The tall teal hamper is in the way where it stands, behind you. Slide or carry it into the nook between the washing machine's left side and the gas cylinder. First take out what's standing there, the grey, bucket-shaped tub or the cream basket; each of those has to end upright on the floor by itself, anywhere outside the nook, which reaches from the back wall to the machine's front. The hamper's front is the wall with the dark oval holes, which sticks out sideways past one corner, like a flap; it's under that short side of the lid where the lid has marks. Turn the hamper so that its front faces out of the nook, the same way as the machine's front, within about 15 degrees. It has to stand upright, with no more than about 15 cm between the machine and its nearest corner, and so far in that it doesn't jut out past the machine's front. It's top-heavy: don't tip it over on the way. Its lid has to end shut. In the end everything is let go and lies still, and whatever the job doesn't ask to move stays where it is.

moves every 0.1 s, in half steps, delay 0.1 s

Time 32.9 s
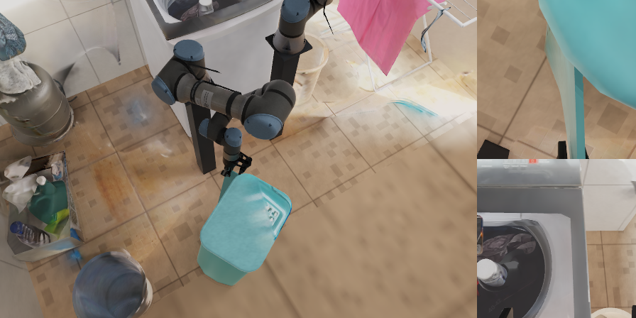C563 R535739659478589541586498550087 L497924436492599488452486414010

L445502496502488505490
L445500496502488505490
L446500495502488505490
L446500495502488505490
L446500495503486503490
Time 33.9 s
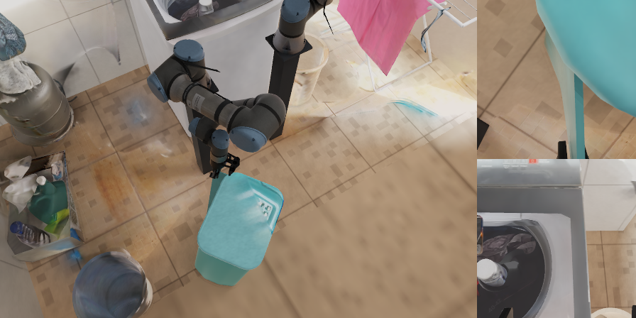C563 R535739659478589541586498550087 L483924434490599489464486408010

L446500490502486501490
L448500489500486500490
L448500489500486500490
L449502487500486500490
L449502487500486500490
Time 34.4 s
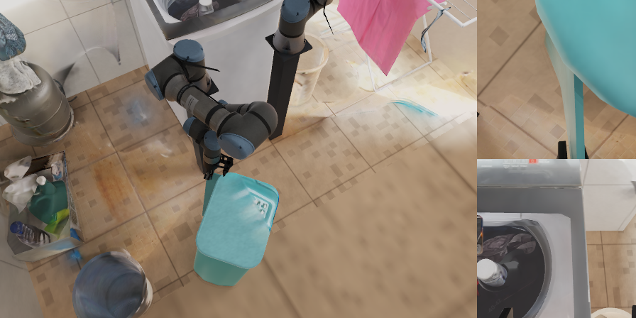C563 R535739659478589541586498550087 L476924433491599488471486405010

L450502485500486500490
L452502486500486500490
L452502484500488500490
L456502486500488500490
L464502487500490500490
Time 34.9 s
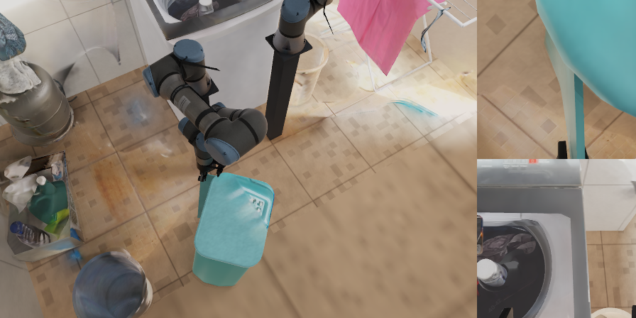C563 R535739659478589541586498550087 L468923430491599488477486404010

L466500488500490500490
L470500488500492500490
L471500486500492500490
L473500487500492500490
L476500485500492500490
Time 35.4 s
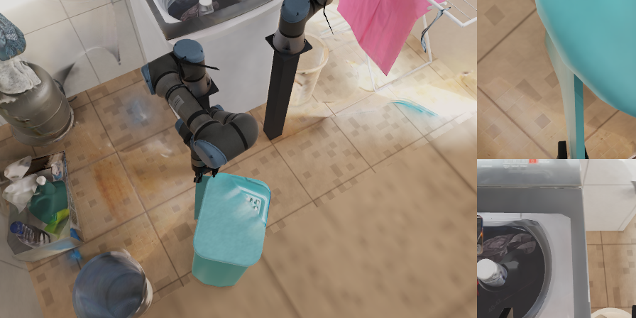C563 R535739659478589541586498550087 L463923429492599487483486403010

L478502486500494500490
L481502488500494500490
L482502490
L484500491500494500490
L486500492
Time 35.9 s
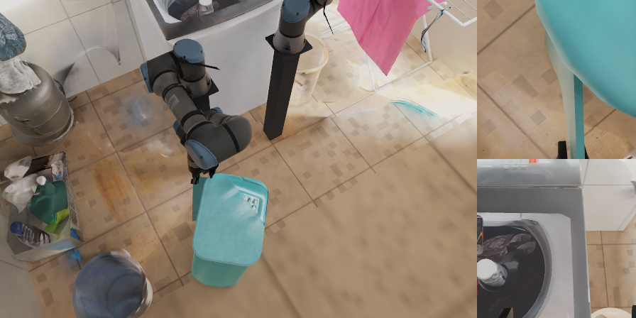C563 R535739659478589541586498550087 L460923427492599487485486402010

L486500492
L488500493
L489502491500496500490
L490502492
L492502492
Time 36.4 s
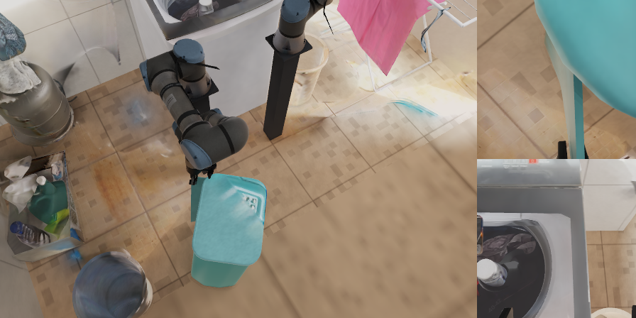C563 R535739659478589541586498550087 L458923426492599487487486402010

L492500492
L494500493
L493500495500498500490
L493500495
L492500494500496500490
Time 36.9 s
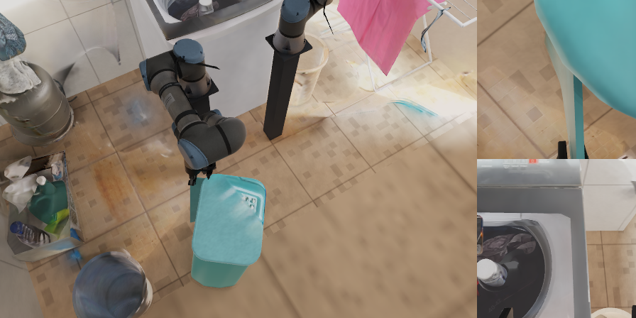C563 R535739659478589541586498550087 L456923426493599487489486402010

L492502494
L492502494
L492502494
L493500495
L495500496
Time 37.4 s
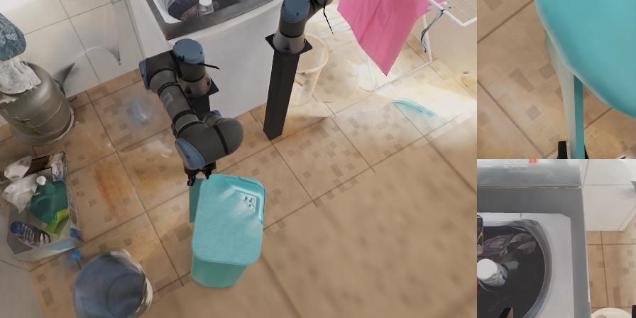C563 R535739659478589541586498550087 L455923425493599487490486401010

L497500497
hold
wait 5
L496500498
L485500500500498500490
L465500501501496498490
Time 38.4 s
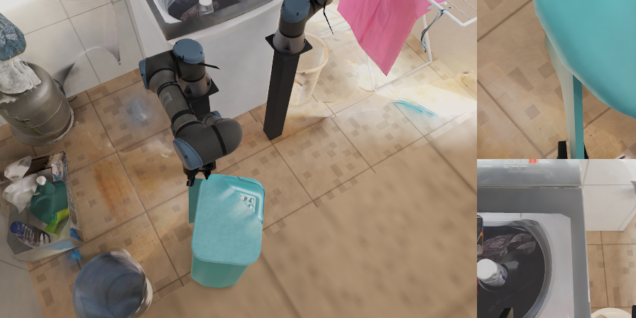C563 R535739659478589541586498550087 L454923425493599487490486401010

L439500505503494499490
L414500509503492499490
L389500516505492498490
L368500525505490498490
L353500536505490498490
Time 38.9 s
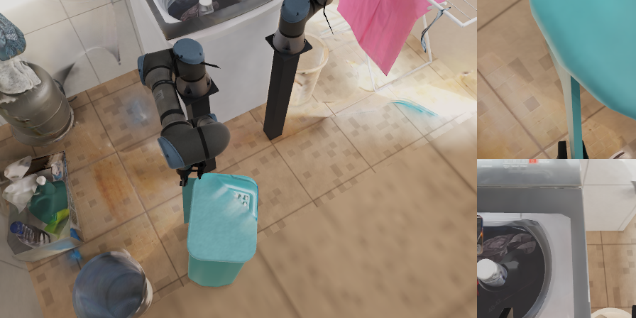C563 R535739659478589541586498550087 L443924426494599488494488401010

L339498547503488497490
L334498560502488496490
L330496574502486496490
L334496585500486496490
L341494594497486497490
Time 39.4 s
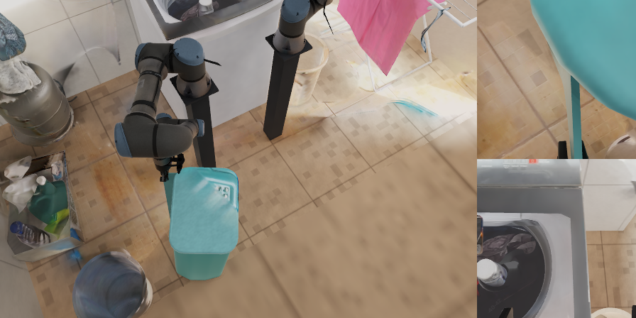C563 R535739659478589541586498550087 L421923432496599489499489401010

L352494599497488497490
L365494600496488498490
L381494598496490498490
L402494589496490500491
L423496576496492500491
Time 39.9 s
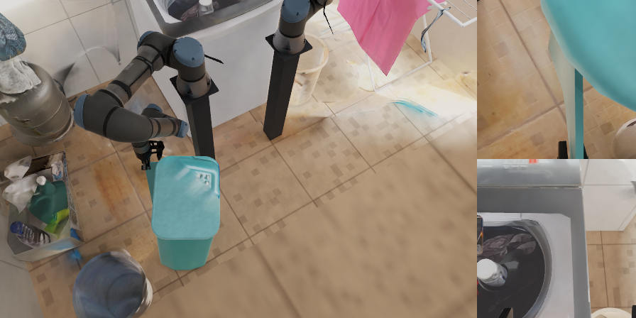C563 R535739659478589541586498550087 L397922448498599487506488401009

L446496557496494500491
L467498538
L482498523
L491500511
L496500505
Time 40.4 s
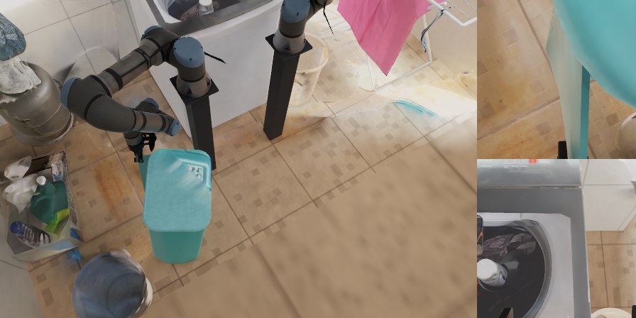C563 R535739659478589541586498550087 L391922454498599486508486401010

hold
hold
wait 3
L497500507502504501490
L481500529502516501490
L461498562502536501490
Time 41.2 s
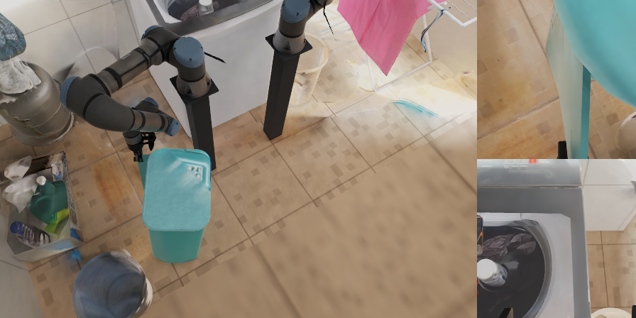C563 R535739659478589541586498550087 L390922455498599485508486401010

L439498604502558501490
L425496648502580501490
L416496690502600501490
L420494727502616501490
L434494756500628500490
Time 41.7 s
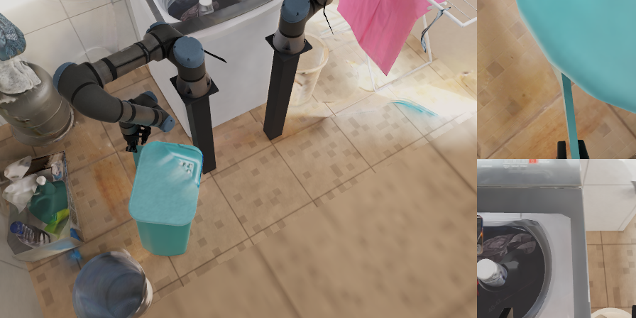C563 R535739659478589541586498550087 L379922474493599488472486405011

L455496705500602500490
L476496713500604500490
L493496718500606500490
L511496732500612500490
L526494732500614500490
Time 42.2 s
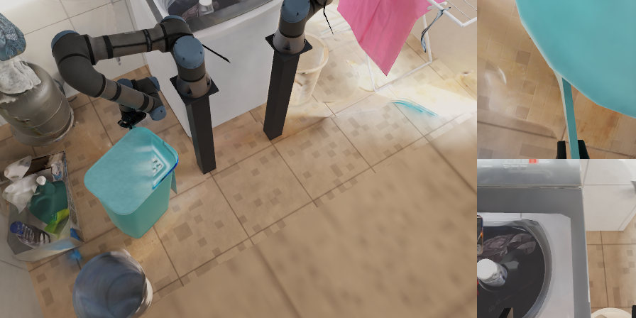C563 R535739659478589541586498550087 L373921504488599493428486432011

L541496712500606500490
L544496679500590500490
L542498633500568500490
L531498587500544500490
L520500550500526500490
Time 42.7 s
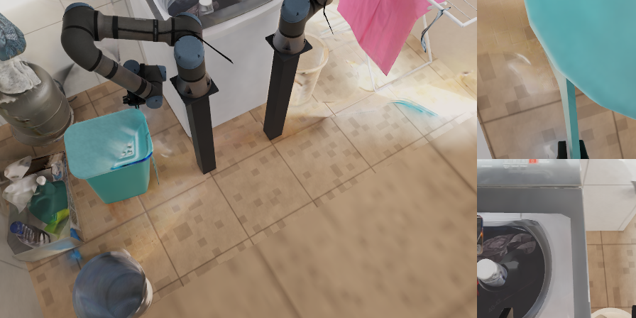C563 R535739659478589541586498550087 L378920535486599501403486478010

L513500525500512500490
L508500512500506500490
L506500507
L505500504
L504500502
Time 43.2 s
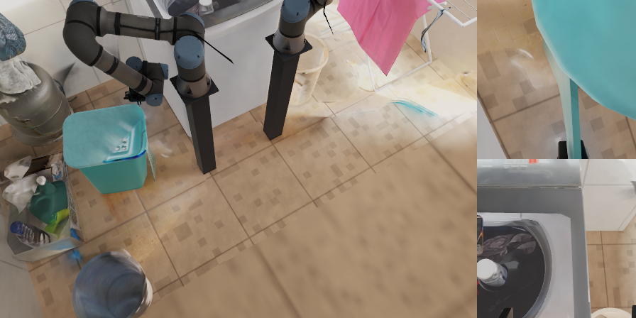C563 R535739659478589541586498550087 L379920538485599501402486483009

hold
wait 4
L499500502500502500490
L498502506500510500490
L496502514501520498490
L493504523499534497490
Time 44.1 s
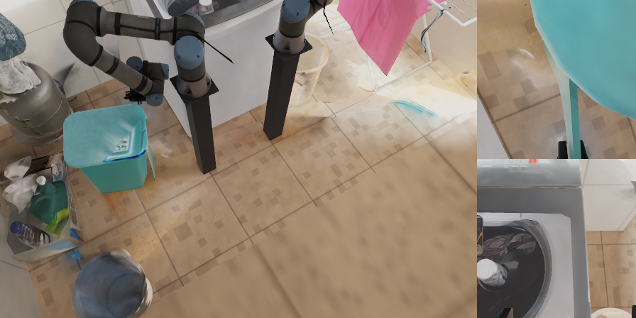C563 R535739659478589541586498550087 L380920539486599502402486485009

L488504534499548497490
L485502546499562497490
L483502556499574497490
L482502564499584497488
L483500571499594497487
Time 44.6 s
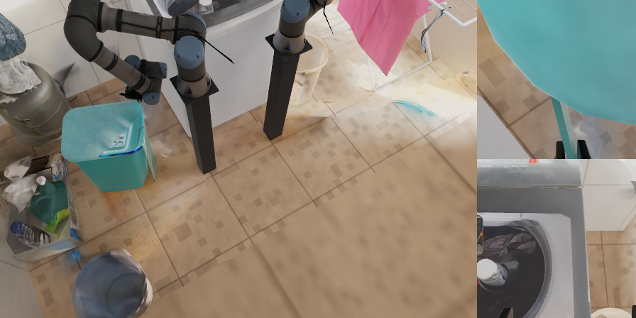C563 R535739659478589541586498550087 L379921544489599504401488510014

L483498575499600497485
L486496581500604500483
L487494583502608501481
L488492586502608501480
L490490585502606501480
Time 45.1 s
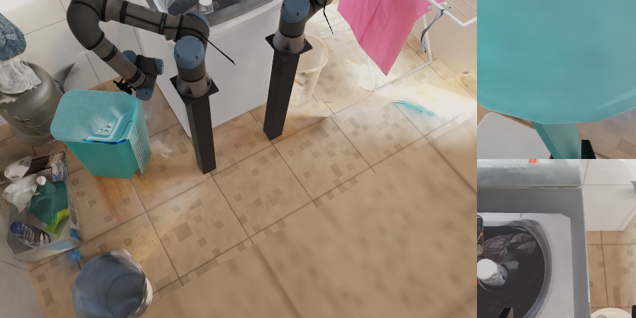C563 R535739659478589541586498550087 L377921555493599509419489558020

L493488584504602502480
L496486581504598502490
L499486575504590502490
L499486569504582500490
L500486561504570502490
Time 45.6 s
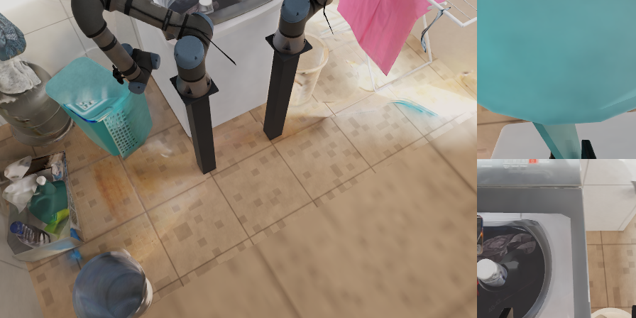C563 R535739659478589541586498550087 L377919566499599512459488590020

L499488549504556502490
L500490537504540502490
L498492525504526502490
L496494516502516501490
L496496509502508501490
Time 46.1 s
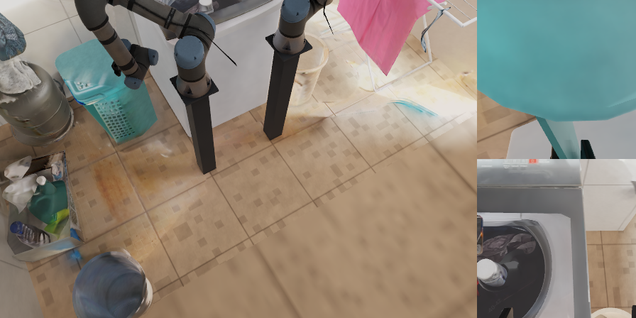C563 R535739659478589541586498550087 L377918573502599514485487598019

L495496507
L496498505
L496498505
L496498505
L497498503
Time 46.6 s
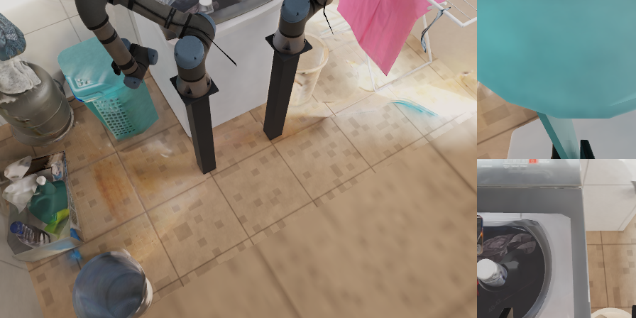C563 R535739659478589541586498550087 L377918574503599514488486598018

hold
hold
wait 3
L514504497499500497490
L525508497500500494490
L531510498499502491490
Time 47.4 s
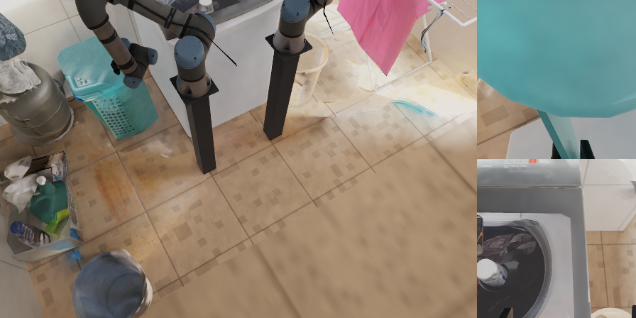C563 R535739659478589541586498550087 L377917574502599515487486598018

L542514498500502489490
L550516499501502487490
L550516499501502487490
L553516498501502487490
L553516498501502487490
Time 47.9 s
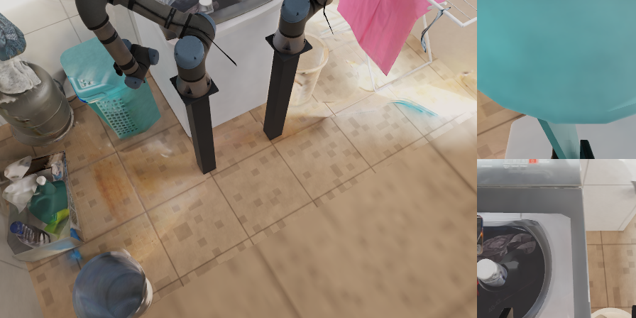C563 R535739659478589541586498550087 L381919574507599515487486598018

L550516499501502487490
L541512500500502489522
L530510500499502491522
L522506499500502496522
L516506498500502496522
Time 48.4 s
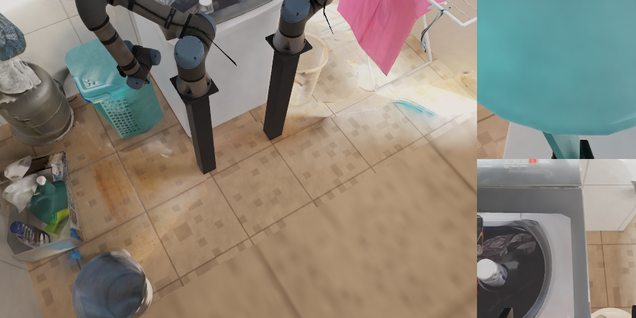C563 R535739659478589541586498550087 L386920574511598515487486598019

L512504496499502497519
L510504498
L508504497
L506502496
L503502497
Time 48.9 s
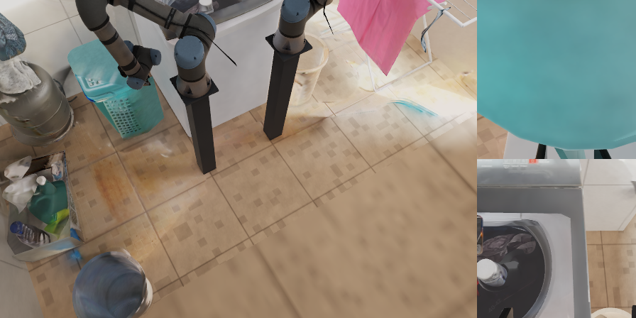C563 R535739659478589541586498550087 L388921574513598515488486598040

hold
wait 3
L492458494
L488418488
L480380481500498500506
L473354476500498500506
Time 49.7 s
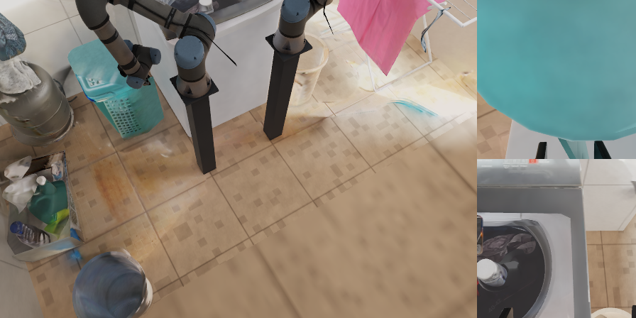C563 R535739659478589541586498550087 L388917573513598515488487598040

L464346467500500500517
L455342462500500500517
L463380469500500500514
L473418478502500501511
L484452487
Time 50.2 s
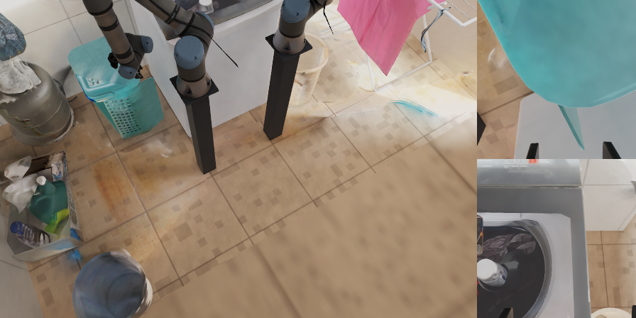C563 R535739659478589541586498550087 L383896569513598515488487598054

L492476494
L494488498
L496494498
L498496499
hold
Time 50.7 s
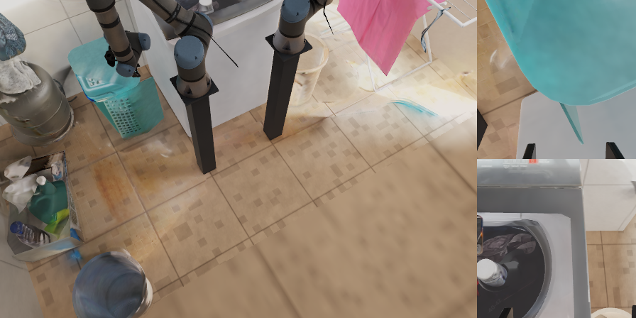C563 R535739659478589541586498550087 L381892567513598515488486598057

hold
hold
hold
hold
hold
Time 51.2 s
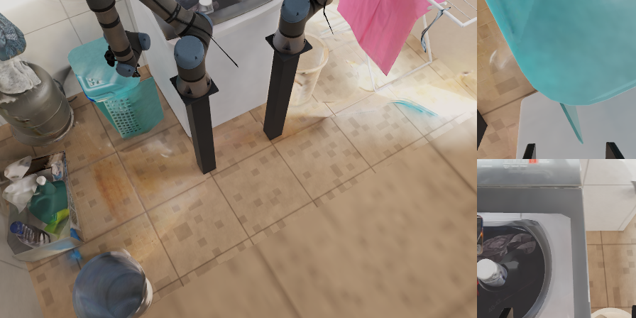C563 R535739659478589541586498550087 L381891567513598516488486598057

hold
hold
hold
hold
hold
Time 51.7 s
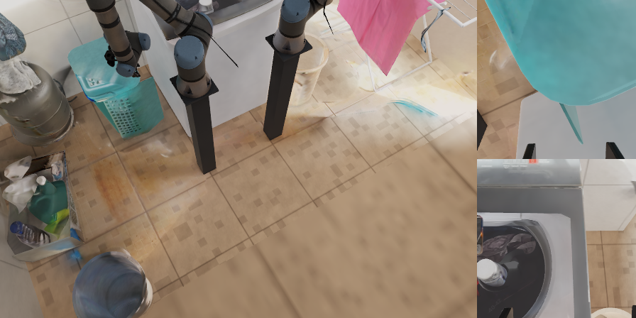C563 R535739659478589541586498550087 L381891567513598516488486598057

hold
hold
hold
hold
hold
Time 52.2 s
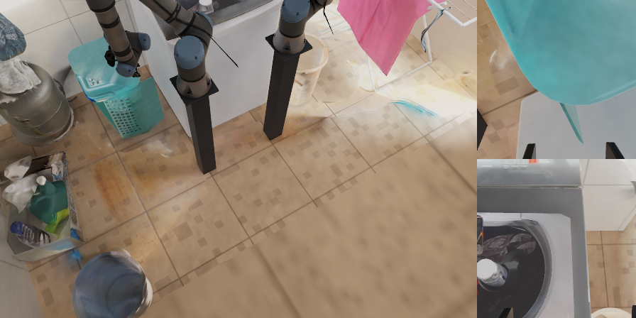C563 R535739659478589541586498550087 L381892567513598516488486598057

done
